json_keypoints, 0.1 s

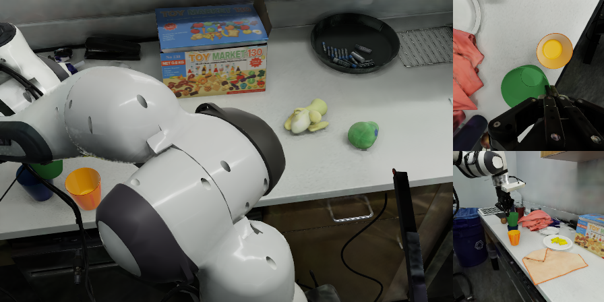R 523 223 177, 12 1 -99, -98 -15 -12, 3. Camera -252 119 1015, 60 -23 -76, -35 -94 0
{"arm": {"points": [508.7, 221.9, 296.4, 534.6, 224.4, 178.7, 512.4, 221.1, 175.9]}}

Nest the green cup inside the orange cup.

{"arm": {"points": [480.8, 181.6, 296.2, 507.4, 185.9, 178.8, 487.5, 182.6, 176.0]}}
